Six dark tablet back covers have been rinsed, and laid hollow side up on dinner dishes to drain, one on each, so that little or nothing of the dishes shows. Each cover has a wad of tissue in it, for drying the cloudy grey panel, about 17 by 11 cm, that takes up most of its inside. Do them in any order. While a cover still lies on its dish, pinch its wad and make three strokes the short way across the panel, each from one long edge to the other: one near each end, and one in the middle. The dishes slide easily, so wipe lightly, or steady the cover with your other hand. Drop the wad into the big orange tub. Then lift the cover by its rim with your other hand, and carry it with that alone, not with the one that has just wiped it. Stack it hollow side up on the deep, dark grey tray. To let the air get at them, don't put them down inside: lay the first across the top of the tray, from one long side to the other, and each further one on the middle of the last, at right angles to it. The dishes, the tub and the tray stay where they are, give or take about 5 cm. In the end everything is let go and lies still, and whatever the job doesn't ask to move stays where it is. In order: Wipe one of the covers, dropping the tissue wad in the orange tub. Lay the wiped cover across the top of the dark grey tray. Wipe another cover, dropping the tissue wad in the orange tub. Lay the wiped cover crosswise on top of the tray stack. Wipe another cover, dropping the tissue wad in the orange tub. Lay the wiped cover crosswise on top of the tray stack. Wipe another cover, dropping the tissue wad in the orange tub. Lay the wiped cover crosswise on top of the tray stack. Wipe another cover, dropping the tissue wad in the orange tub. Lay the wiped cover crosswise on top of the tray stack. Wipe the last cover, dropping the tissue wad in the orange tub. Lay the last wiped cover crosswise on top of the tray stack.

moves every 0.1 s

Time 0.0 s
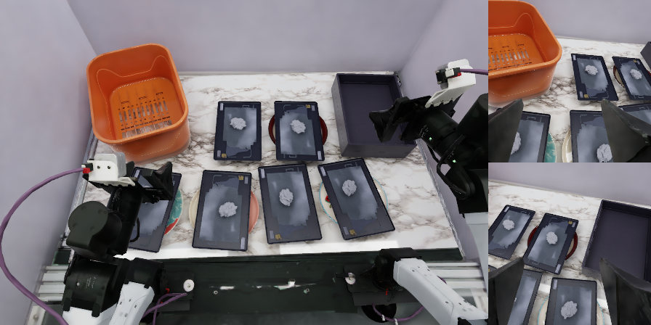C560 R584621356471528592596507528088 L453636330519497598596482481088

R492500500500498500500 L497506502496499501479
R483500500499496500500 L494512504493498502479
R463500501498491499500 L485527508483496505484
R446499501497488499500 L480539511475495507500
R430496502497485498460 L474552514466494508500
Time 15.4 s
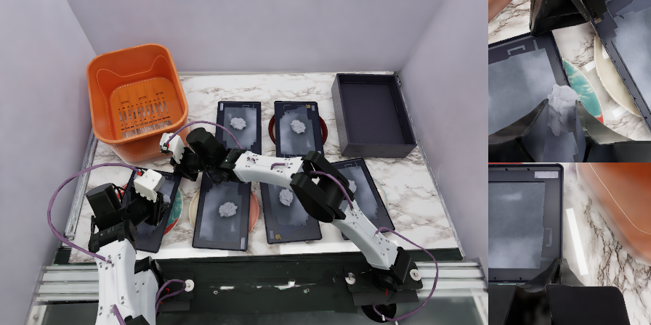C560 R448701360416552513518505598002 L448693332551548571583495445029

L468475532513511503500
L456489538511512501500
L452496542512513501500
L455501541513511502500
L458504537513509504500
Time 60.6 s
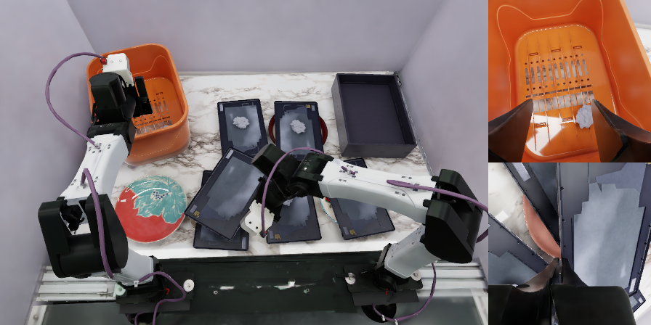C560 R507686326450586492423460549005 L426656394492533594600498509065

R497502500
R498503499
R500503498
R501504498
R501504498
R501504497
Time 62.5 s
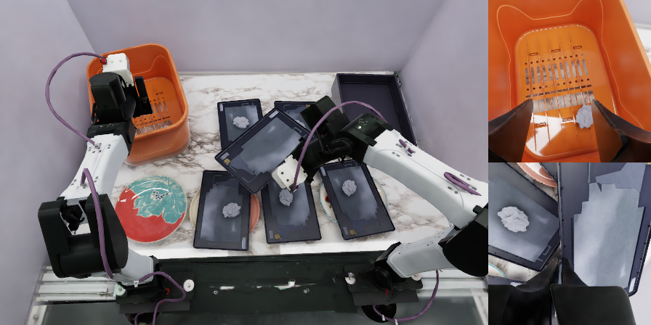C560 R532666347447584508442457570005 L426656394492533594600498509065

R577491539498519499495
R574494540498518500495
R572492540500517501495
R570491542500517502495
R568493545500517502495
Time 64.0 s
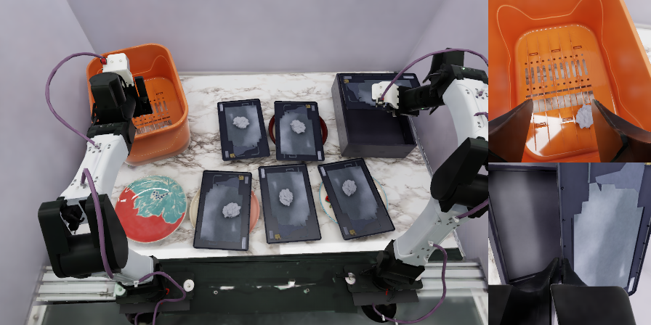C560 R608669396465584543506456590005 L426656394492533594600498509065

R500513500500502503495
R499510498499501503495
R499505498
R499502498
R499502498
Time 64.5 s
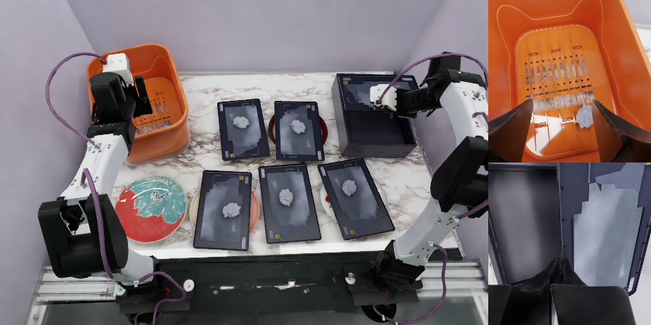C560 R608671397465583543506456590005 L426656394492533594600498509065

R499502497
R499502497
R499502497
R499502497
R499502497
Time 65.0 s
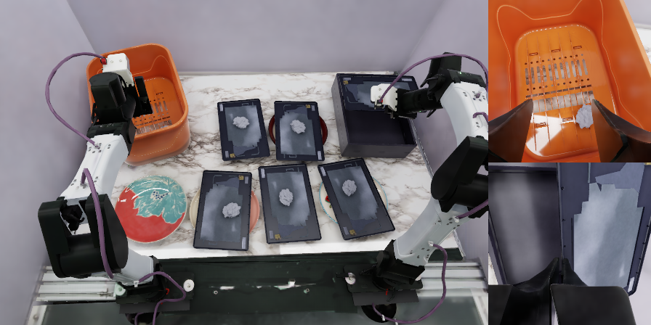C560 R608671396464583543507456590005 L426656394492533594600498509065

R499502498
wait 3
R500504499
R501507499
R501517500501500499495
R502522502
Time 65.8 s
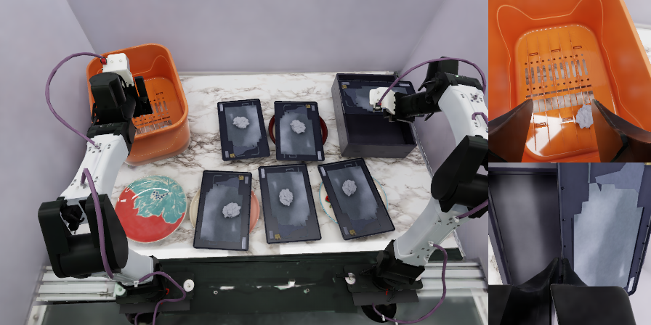C560 R608676395463583541508459591005 L426656394492533594600498509065

R503526505504501498495
R504525507506501498495
R504520510507501497495
R505515511507500497495
R505507511506500497495
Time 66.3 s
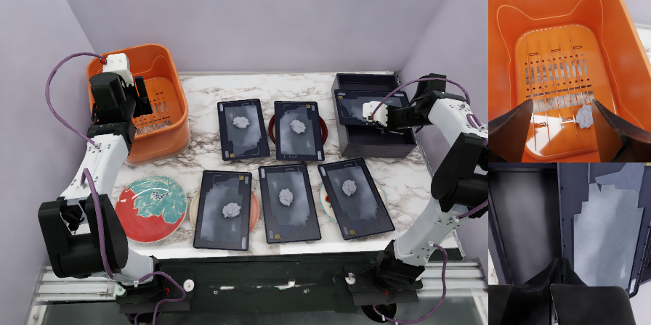C560 R608687394463583542508458590005 L426656394492533594600498509065

R504505508504500498495
R503504506503500498495
R503504505
R503504504
R503503504
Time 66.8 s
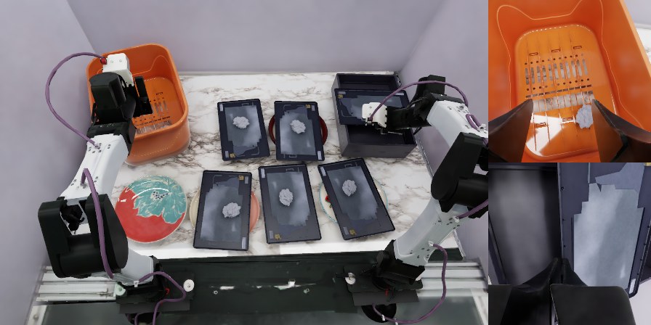C560 R608687395464582544508455589005 L426656394492533594600498509065

R503503503501500499514
R502502503501500499509
R502503503501500498507
R502505498
R502505498
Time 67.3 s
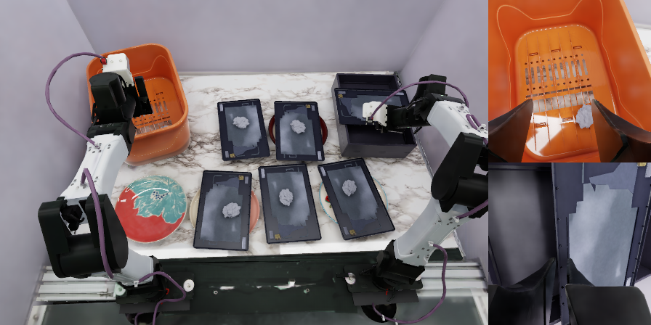C560 R608687397463581546508453588014 L426656394492533594600498509065

R502505498
R502505498
R502505498
R502505498
R502504499
R502503499
R502503498
R502503498
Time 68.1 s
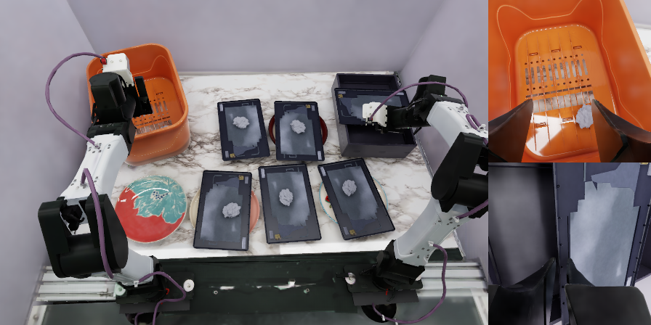C560 R609687397465581546507453588014 L426656394492533594600498509065

R501503498
R500502498
R499502498
R499502498
R499502498
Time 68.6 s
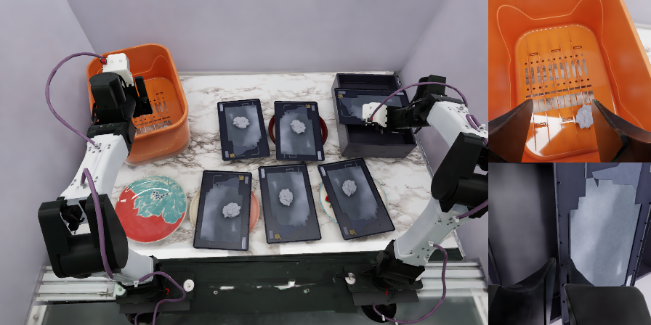C560 R609687397466582547507453588013 L426656394492533594600498509065

R499502498
R499501498
R499502498
R498501499
R498500499
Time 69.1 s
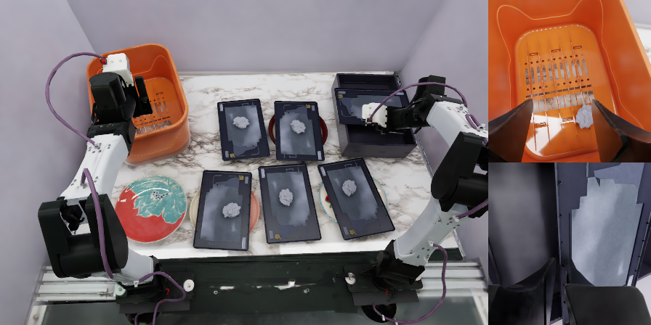C560 R610688397466582546507453588013 L426656394492533594600498509065

R498500499
R498499499
R498499499
R498494499 L507500497499502500500
R499489499 L514501493498503499500
R499479499 L533501484496506499500
R499468501 L551502475494508499500
R499464503 L569503465491511499500
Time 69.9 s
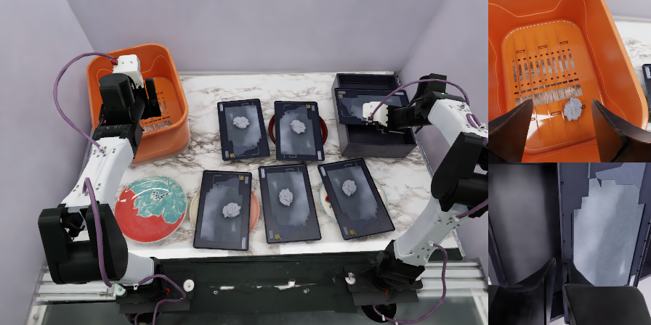C560 R609686396466583544508456589013 L437655391500535594600498501065

R499464503 L575505460489511499500
R494473494500503502500 L575510456487511499500
R490479486498506502500 L574516454485510500500
R479481471494514504500 L573519453484509501500
R469482456491521505500 L572519453484508502500
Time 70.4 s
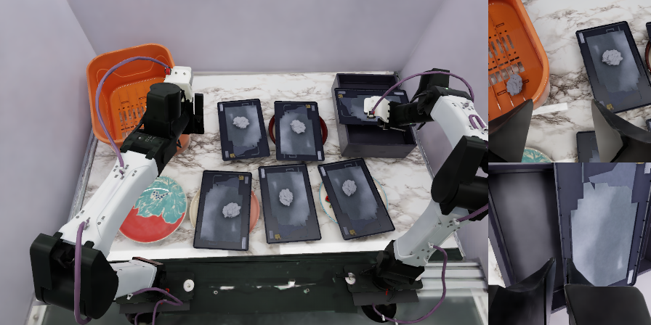C560 R606682392466584542514460591013 L471654375521544587598496479065

R459483440487530508500 L570519454485508503500
R457484434485537510500 L569515457487507503500
R458486431485542513500 L569521460489507503500
R459490431484546516500 L571534463489507504500
R460492430485548519500 L571551463488507505500
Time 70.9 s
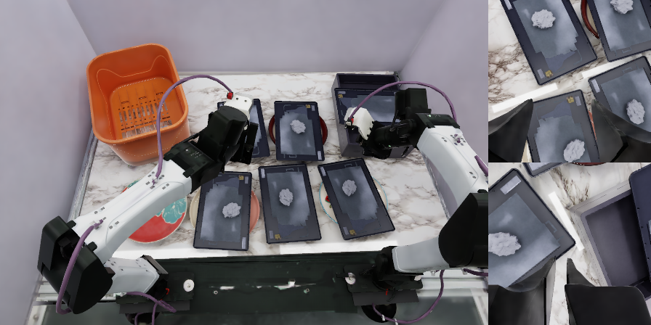C560 R588680365469588536550483585013 L504662357536557574592494460065

R460493431487549521500 L571559464488507506500
R459493431489550522500 L570558466490506505500
R458493432491551524500 L570555469492506504500
R457500434493552525500 L562542477495504501500
R458508435494553527500 L555530484498503499500
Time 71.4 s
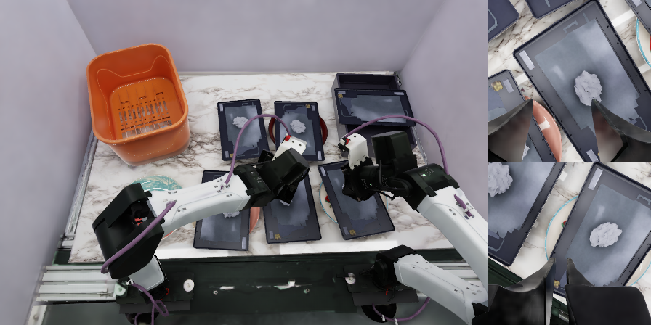C560 R571680333466586539584510554013 L531687340540571558585495447065

R463518442496552526500 L535514494
R467523451498552525500 L521504501502498498500
R476520469501547521500 L510498505502497498500
R483514484504542518500 L505497506503497499500
R491504503506535514500 L503499505502497500500
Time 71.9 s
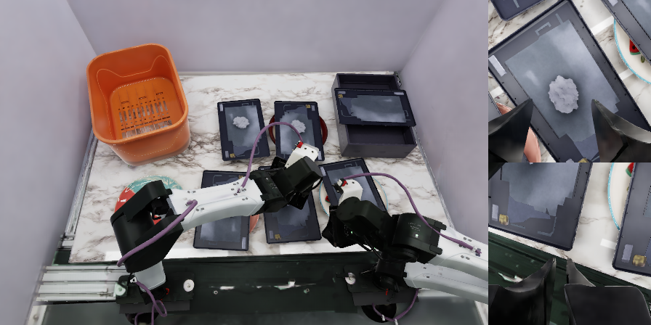C560 R559691309465583544593527523013 L537689339543570557584493446065

R497494517507529512500 L502500505502498501500
R500490520507521509500 L501501504502498501500
R499492516506513506500 L501501504502498501500
R499493513506509504500 L501501504
R499493512506507503500 L502500502
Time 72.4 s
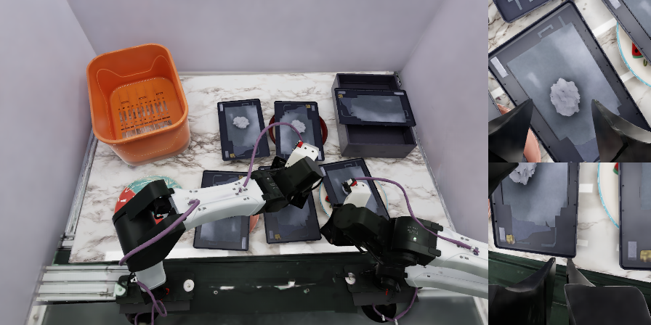C560 R560691312468579552594533506013 L538689340541570558585494448065

R499495509505505502500 L502499501
R500496507503503501500
R500498504
hold
hold
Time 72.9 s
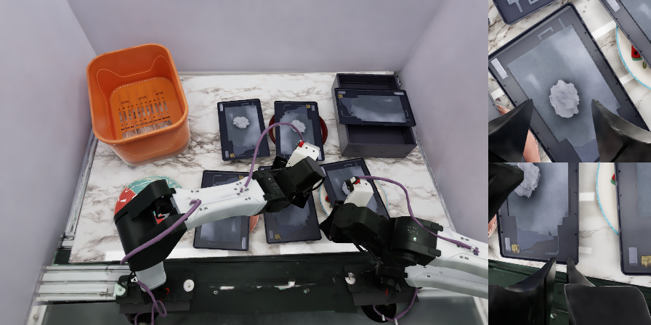C560 R559689314469577556594535504013 L538689340541569559585494448065

hold
hold
R501504499500499500506 L500503500
R501508499500499500506 L500506500
R501516499500499500505 L500514500
R501522500 L500522500
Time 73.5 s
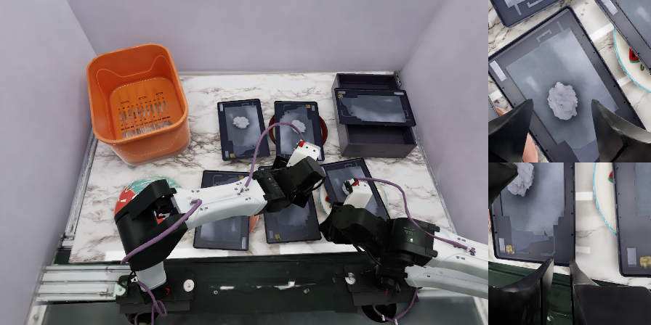C560 R560693313470577556594534503019 L539689340542568560585493448065

R500525501 L498530499
R499526501 L495536498
R496521501 L494533497
R494517500501498502500 L495527498
R493510500501498503500 L496520498
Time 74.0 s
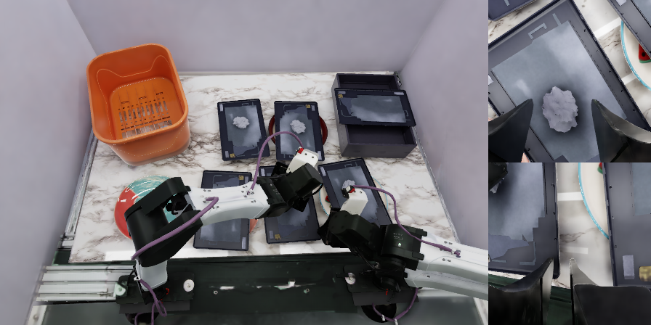C560 R561703314472577557594533502019 L540698341542569559585494448065

R494506500500498502500 L495516498
R496504500 L494515497
R496502499 L493514497
R497503498 L492514497
R499503498 L492513496498500502500
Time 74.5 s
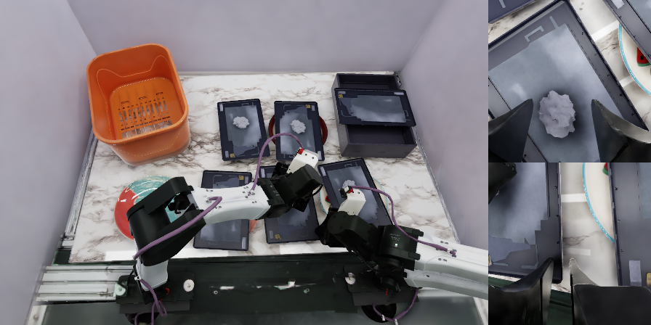C560 R560704314470576557594535502019 L541698341543567560585493448065

R499503497 L491513496498500502500
R500502497 L491513496498500503500
R500502497 L491512496498500503500
R499502497 L492510496498500502500
R499501498 L495507498
